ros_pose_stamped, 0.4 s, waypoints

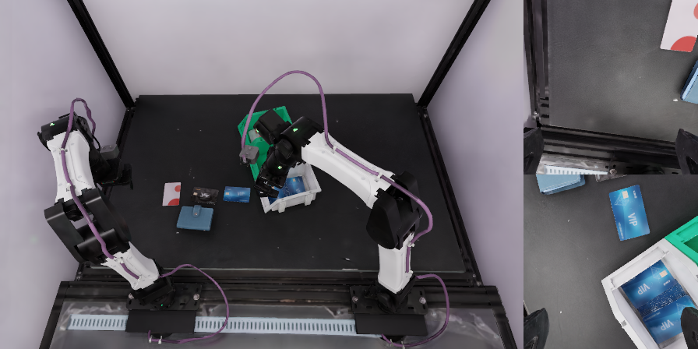R 281 27 183, 4 35 -94, 96 -29 -6, 86. L 251 445 186, -2 -1 -100, 17 -99 1, 87. Camera -170 11 970, 51 3 -86, 2 -100 -2
right_pose: {position: {x: 0.2806, y: 0.0266, z: 0.1833}, orientation: {x: -0.793, y: -0.582, z: -0.122, w: 0.129}}
right_gripper: {position: 0.0858}
left_pose: {position: {x: 0.2512, y: 0.4445, z: 0.1862}, orientation: {x: 0.996, y: 0.085, z: -0.011, w: 0.005}}
left_gripper: {position: 0.0865}

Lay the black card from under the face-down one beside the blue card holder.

right_pose: {position: {x: 0.2900, y: 0.0195, z: 0.2112}, orientation: {x: -0.798, y: -0.566, z: -0.164, w: 0.123}}
right_gripper: {position: 0.0868}
left_pose: {position: {x: 0.2510, y: 0.4442, z: 0.1861}, orientation: {x: 0.996, y: 0.085, z: -0.011, w: 0.005}}
left_gripper: {position: 0.0866}
